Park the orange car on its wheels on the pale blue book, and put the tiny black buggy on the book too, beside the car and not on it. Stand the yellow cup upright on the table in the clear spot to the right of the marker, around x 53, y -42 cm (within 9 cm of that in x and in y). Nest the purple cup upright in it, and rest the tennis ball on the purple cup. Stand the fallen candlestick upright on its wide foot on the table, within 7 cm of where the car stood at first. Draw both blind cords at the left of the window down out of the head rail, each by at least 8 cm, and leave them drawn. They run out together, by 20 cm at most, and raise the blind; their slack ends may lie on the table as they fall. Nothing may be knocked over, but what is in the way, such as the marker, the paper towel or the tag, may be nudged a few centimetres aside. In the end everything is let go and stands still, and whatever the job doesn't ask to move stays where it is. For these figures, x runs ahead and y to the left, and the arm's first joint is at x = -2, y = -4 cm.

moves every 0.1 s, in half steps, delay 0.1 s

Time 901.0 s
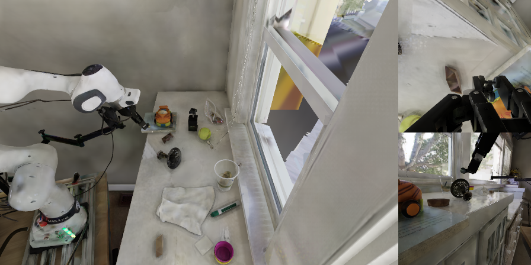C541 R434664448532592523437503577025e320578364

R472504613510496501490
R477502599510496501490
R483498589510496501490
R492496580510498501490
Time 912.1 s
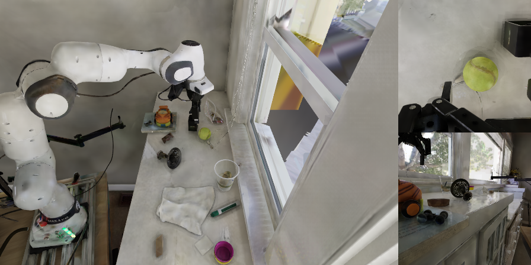C541 R497657453506600502509497600084e394577384

R524518503495514510500
R518516503495512510500
R512512505498510508500
R508508504498510508500
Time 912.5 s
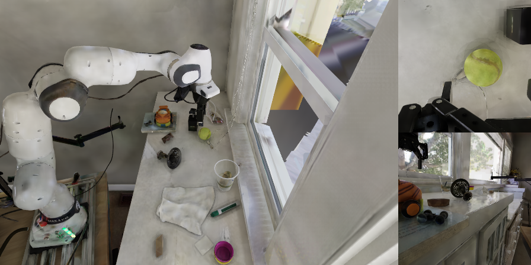C541 R502660453503600501515498599084e399580386

R506508504498510508500
R504506504498508508500
R504508504498508508500
R500504504498506506500
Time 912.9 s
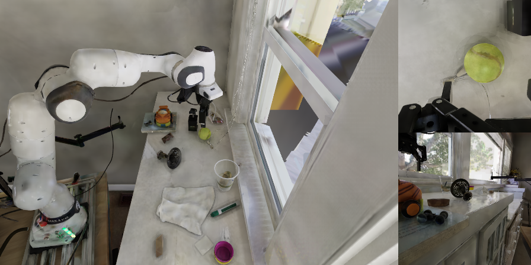C541 R505662453502600501517499598084e402582387

R494502506498506506500
R490498505498504506500
R488496505498504506500
R486494505498504506500
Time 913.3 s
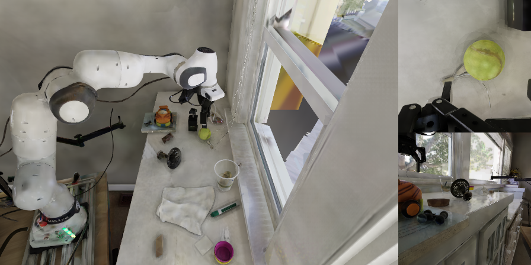C541 R506663452502600501519499598084e403583388

R486496505498504506500
R488496507
R492498508
R494500508
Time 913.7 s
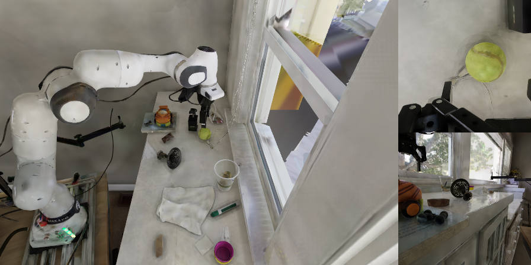C541 R505662452500600500520500598084e404583388

R498502506
hold
hold
hold
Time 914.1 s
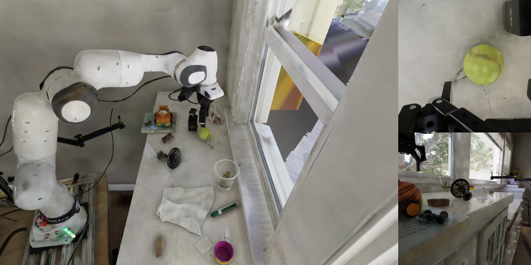C541 R505662453499600499520501598084e404584389

hold
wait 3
R500528502
R500558504
R502570506
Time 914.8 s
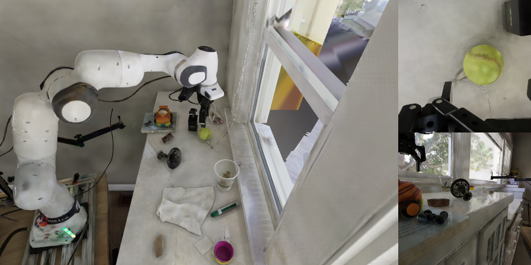C541 R505663453499600500521501598084e404584389

R504586508
R506592508
R504582506
R502572502
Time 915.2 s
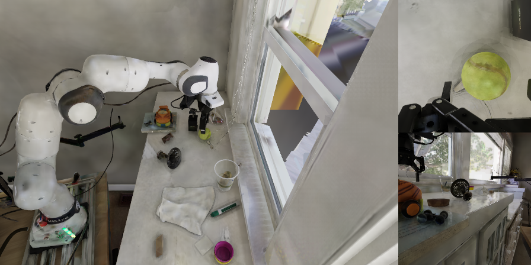C541 R505675454497600499520501598084e407586391

R502552500502500494500
R502538500502500494500
R500526498500500494500
R500518498
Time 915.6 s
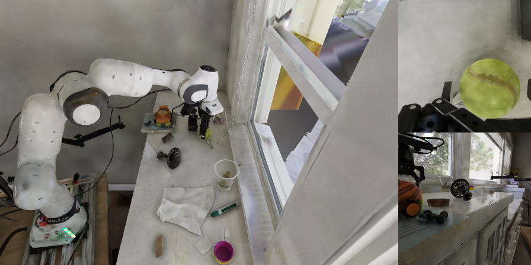C541 R505683455497600499520501598084e408588391

R500512498500500494500
R502510498500500494500
R502508498500500494460
R502508498500500494460
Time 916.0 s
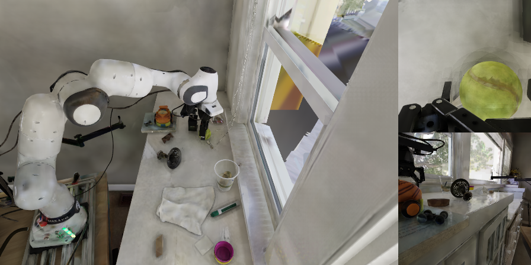C541 R505684455497600499520501598082e408588392

R502508498500500494460
R502508498500500494460
R502506496500500494460
R498506496500500496460
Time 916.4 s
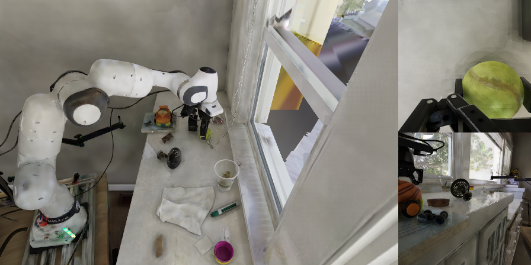C541 R505684455498600500520500598062e408588391

R496506494500500498460
R496506494
R496506494
R496506494
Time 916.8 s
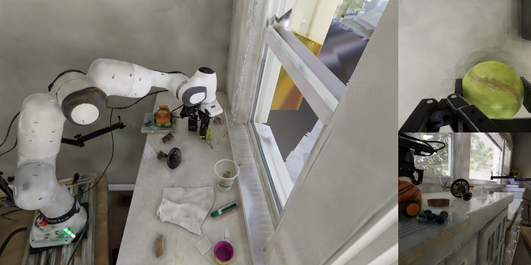C541 R505684455500600501520499598062e408587391

R496506494
R497470490
R499432486
R500400454498500500490
R504372424498498498490
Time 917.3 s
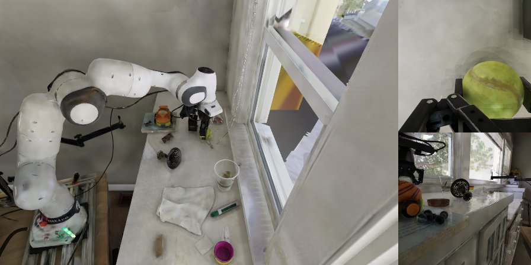C541 R506683454500600500520500598062e407586390

R507358396498496496490
R506360378500494496490
R501372368500492496490
R497382366500492498490
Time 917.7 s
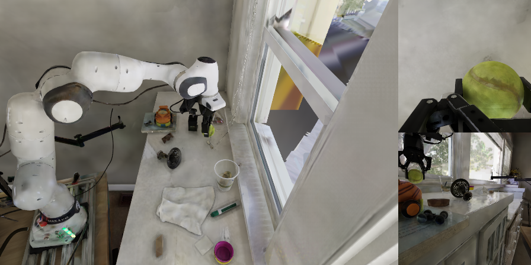C541 R509667440504600499521500598062e401581385

R494404380500492498490
R491420395500492498490
R491434407502492500490
R489450435502492500490
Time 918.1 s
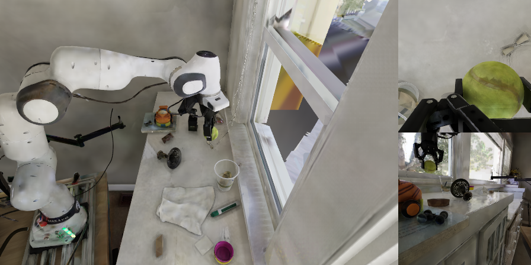C541 R511655422507600498521501598062e395576378

R491456433502492500490
R494462430502490500490
R498462418502490500490
R499464434502492498490
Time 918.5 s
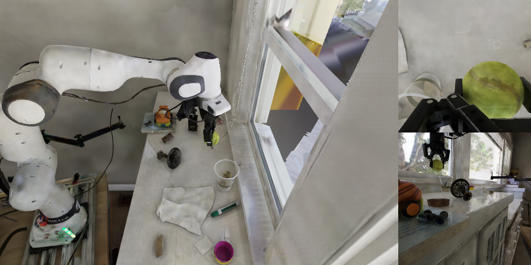C541 R511653410508600497520502598062e391574375

R502466430504492498490
R502468430504492496490
R506470420504492494490
R505472438504492494490
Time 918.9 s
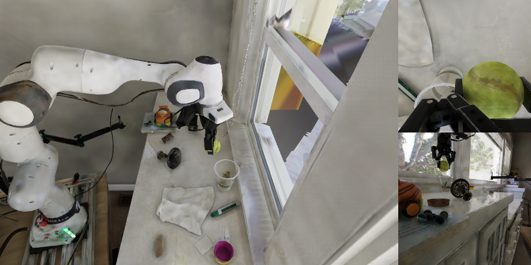C541 R511652398508600496519503598062e389573372

R505472434504492494490
R507472432504492494490
R510472422504490494490
R509472438506492494490
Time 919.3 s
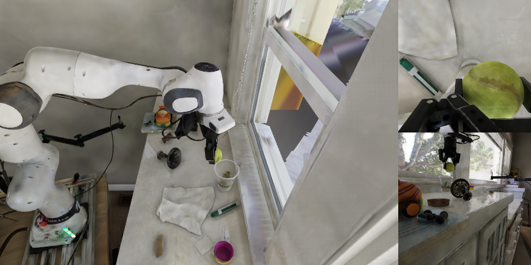C541 R512652386509599495519503598062e387572370

R509474436506492494490
R509476434506492492490
R512476425506492492490
R511476442506492494490
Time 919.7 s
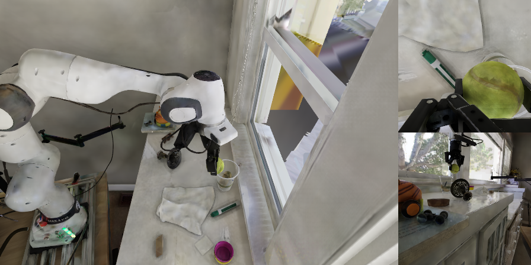C541 R513652374511599495518503598062e386571368

R511478440506492494490
R513482439506492492490
R516488427506490492490
R513486443506492492490
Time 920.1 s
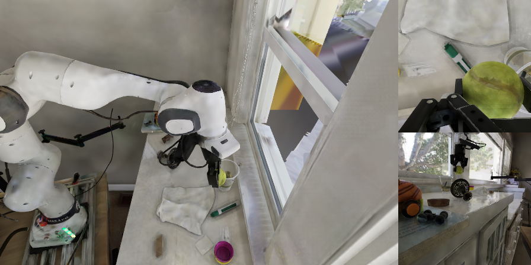C541 R514653362512599495517503598062e386571366

R513490439506492492490
R517494439506492492490
R520500429504492492490
R519496443504492492490
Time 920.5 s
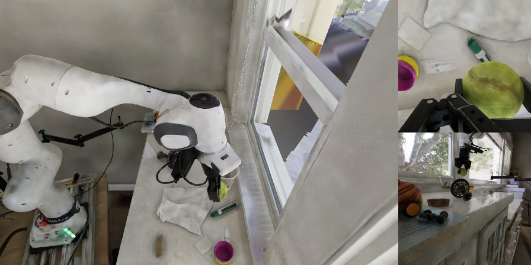C541 R514656351514599495516502599062e386571364

R523500441504492492490
R527504437504492492490
R530508431504492492490
R529506439504492494490
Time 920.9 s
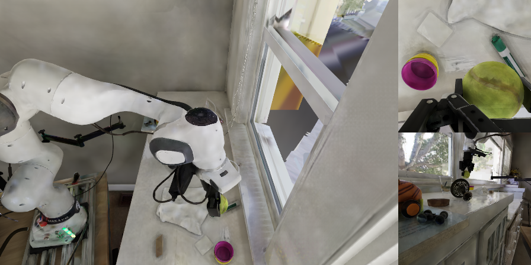C541 R514659340516599495516502599062e387571362

R531504445504492494490
R530498455504492494490
R532494462504492492490
R532490466502494492490
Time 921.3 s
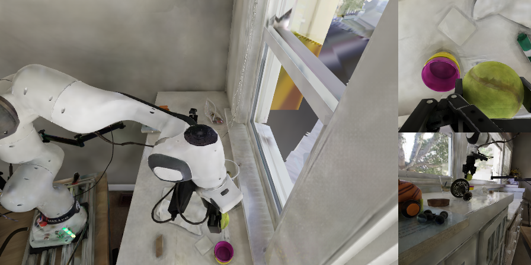C541 R514663331517599496515502599062e389572361

R531488472502494494490
R529488477502494494490
R529486481504492494490
R531484482504492494490
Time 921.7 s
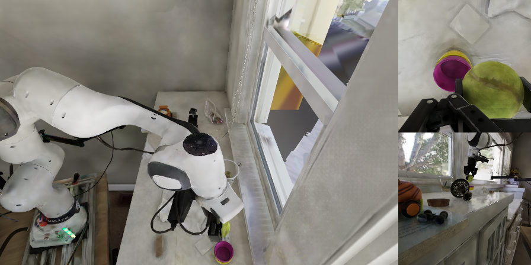C541 R515665327517598495515502599062e390573360

R531484482504494494490
R531482482502494494490
R533482486502494494490
R532478492502494494490
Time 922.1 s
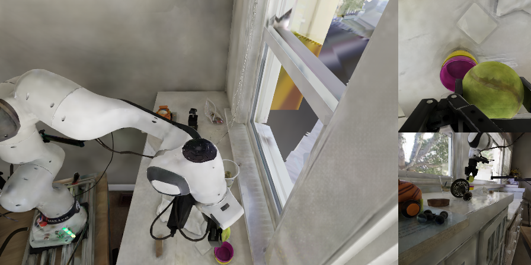C541 R515666324518598496514502599062e391573360

R530478496504494494490
R530476498504494494490
R530476498504494494490
R530476498502494496490
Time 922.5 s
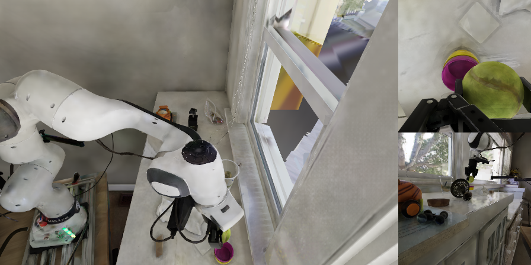C541 R515666323518598496514501599062e391573360

R528478497502494496490
R522484499
R512490503
R502496504
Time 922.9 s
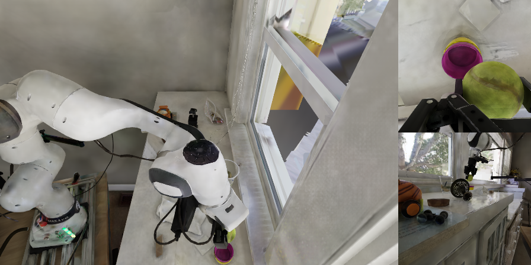C541 R519664323521598497512500599062e393574359

R496500504
R494500504
R494500502
R494500502
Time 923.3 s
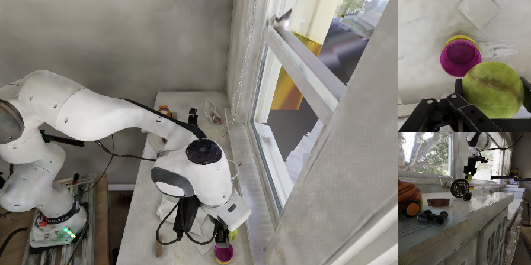C541 R519663323520598498511500599062e393574359

R496498502
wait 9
R499516476
R501534450
R503540442
R505558450
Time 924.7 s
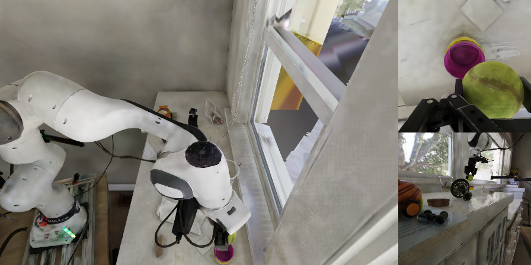C541 R518664321520598498511500599062e394574359

R510570464
R515564481
R517556487
R515540489
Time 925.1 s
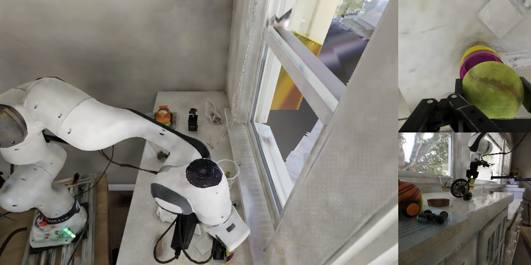C541 R517671316518598499512499599062e397576357

R512528491
R510520491496500496490
R510516493496500494490
R510516493496500494523
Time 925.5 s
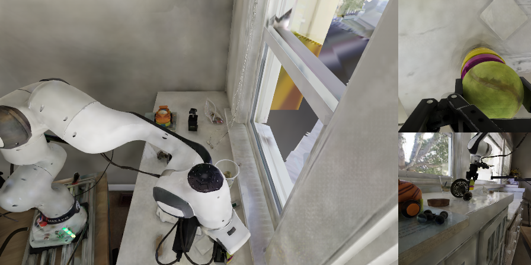C541 R518674316518598499512499599062e398577357

R510516493496500496523
R508514492498500496523
R508514492498500496516
R506514494498500496507
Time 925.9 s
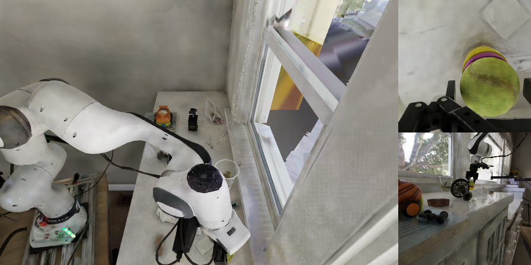C541 R518674316519598498512499599081e398577357

R504512494
R502508496
hold
hold
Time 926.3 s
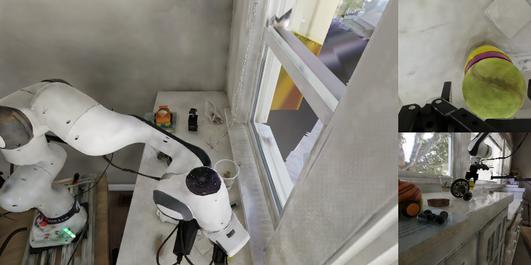C541 R519676315520598498512500599084e399577357

hold
R500496502
R502496504
R490452505
R476406507
R461396528500502500500
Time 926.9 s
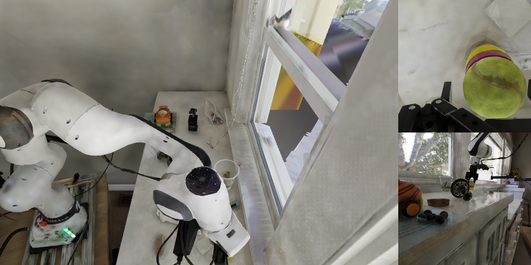C541 R519675315521598498512500599084e398577358

R441402551500506500500
R430424569498508502500
R424450580498510502491
R420466586498512502491
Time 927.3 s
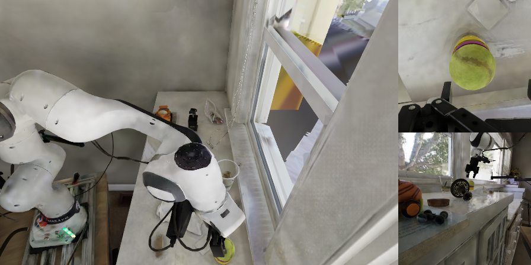C541 R516661321524597497512500599083e389573359

R419472588498514502493
R433478565496512500500
R435478563496512498495
R437478565496512498495
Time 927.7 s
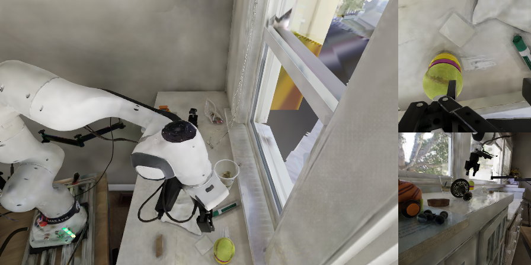C541 R509658333524597497516499599075e378569361

R434478573496514496500
R445482559494510496500
R443482561494510494500
R441484563494512494500
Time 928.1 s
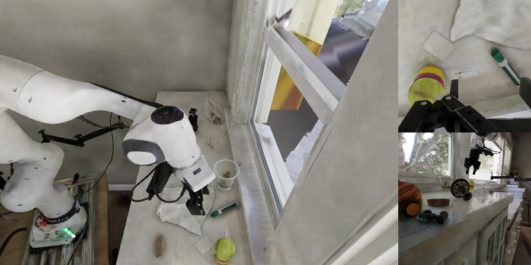C541 R502655343525597496520499598070e370568362

R436484571494514494500
R447486555494512496500
R445488559494512494492
R443490559494512494492
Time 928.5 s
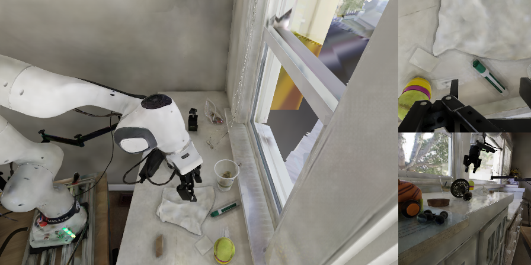C541 R496654353527596494523500597069e362567363

R438492569492514494494
R449492554494512494500
R447492555492512494500
R445494557492512494500
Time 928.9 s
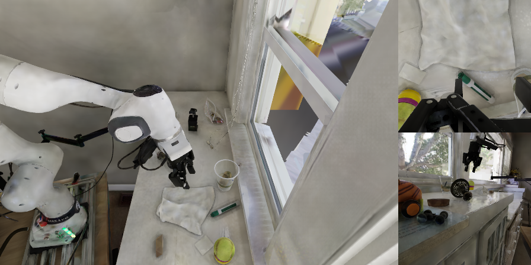C541 R490653364528596493527500596062e355567364

R441494565492514492500
R451494552494512494500
R449494552494512492493
R447494553492512492493
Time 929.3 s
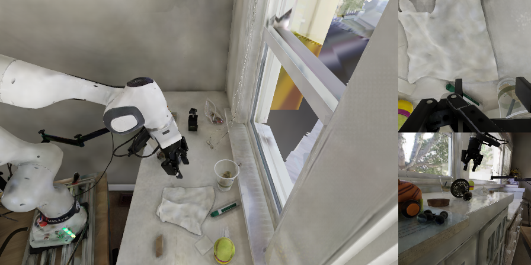C541 R484653374529595491531500595062e348568365

R443494563492514492495
R452494548492512494500
R449494550492512494500
R447494549492514494500
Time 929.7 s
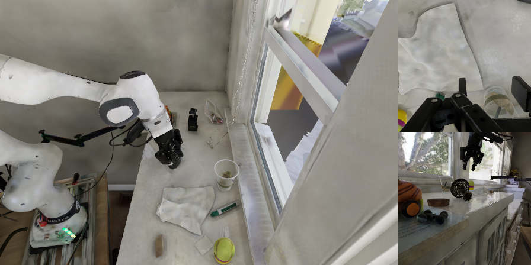C541 R478653385531594490534499594055e343569366

R443496559490514494500
R450496542490512495500
R448500543490514495494
R446504543490516495494
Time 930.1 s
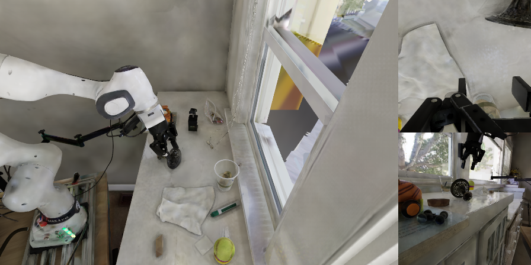C541 R473654395534593489537498593055e339570367

R441508553490516494495
R450506540490514495500
R448512539490514495500
R448518539490516495500
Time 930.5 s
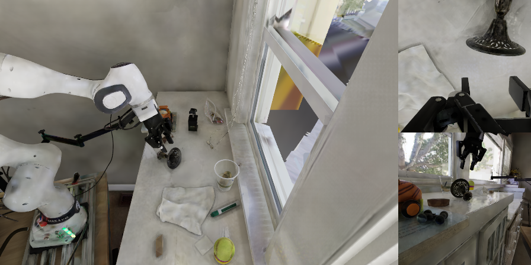C541 R467655405535593487540498592049e336571368

R448522545490516494500
R454518534490514495500
R461518526490514495500
R467516518492514496500
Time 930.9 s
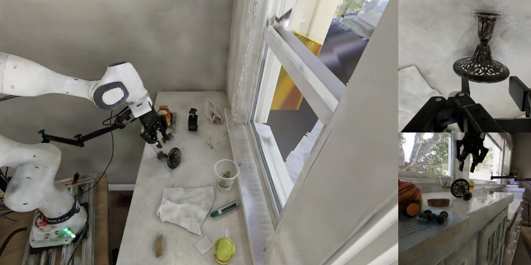C541 R461659414536592484543498590049e334571369

R471516515492514496500
R473516511492512496500
R478514509492510496500
R482512505492510496500
